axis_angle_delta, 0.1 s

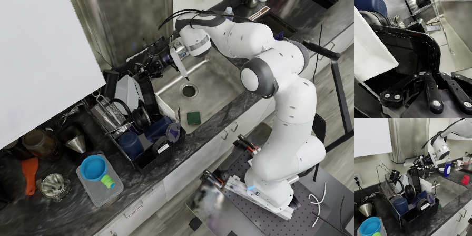R 667 102 447, 22 94 -24, 49 11 87, 11. Camera 69 466 1367, 32 -32 -89, -70 -71 0

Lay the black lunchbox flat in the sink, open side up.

position: -0.2 0.0 2.3; rotation: -0.60 0.51 0.62 0.2; gripper: 0.0
